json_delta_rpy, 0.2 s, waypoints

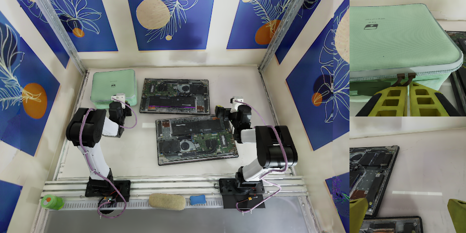R 391 -288 89, 90 12 -42, 7 -99 -13, 93. L 453 278 61, 92 3 -38, 3 -100 -1, 0. Camera -164 -9 951, 50 0 -86, -2 -100 -1

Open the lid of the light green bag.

{"left": {"position": {"x": 6.5, "y": 0.7, "z": 17.5}, "rotation": {"roll": -0.4, "pitch": -2.9, "yaw": 0.5}}}
